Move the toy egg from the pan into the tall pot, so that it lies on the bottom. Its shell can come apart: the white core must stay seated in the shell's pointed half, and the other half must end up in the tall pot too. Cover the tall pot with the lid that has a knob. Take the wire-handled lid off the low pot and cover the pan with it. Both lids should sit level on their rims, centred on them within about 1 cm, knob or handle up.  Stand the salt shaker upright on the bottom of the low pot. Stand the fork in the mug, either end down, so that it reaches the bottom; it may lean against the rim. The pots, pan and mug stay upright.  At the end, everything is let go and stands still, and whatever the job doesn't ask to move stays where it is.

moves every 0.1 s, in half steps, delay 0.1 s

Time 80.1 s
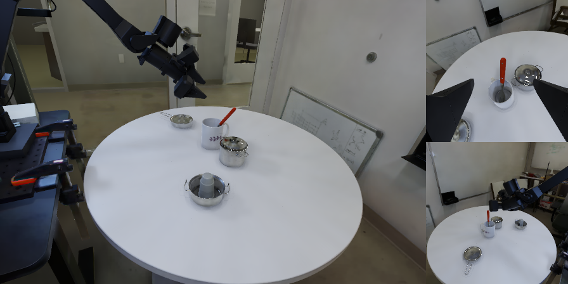C530 R497557433581556517506520402086

hold
hold
hold
hold
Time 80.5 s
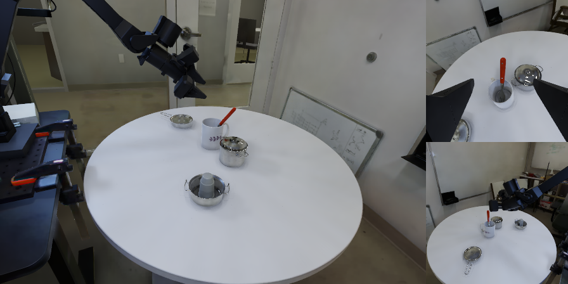C530 R497557433581556517506520402086

hold
hold
hold
hold
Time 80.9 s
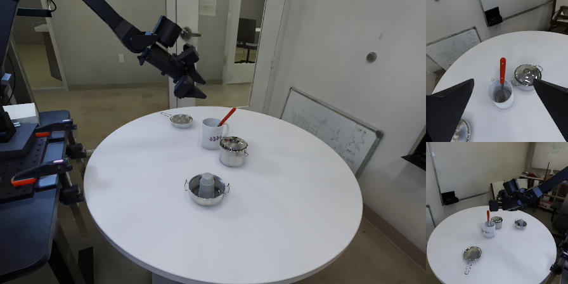C530 R497557433581556517506520402086

hold
hold
hold
hold
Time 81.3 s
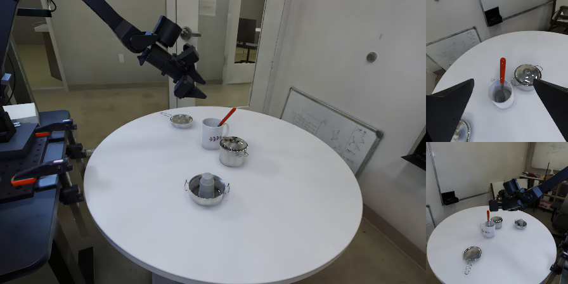C530 R497557433581556517506520402086

done
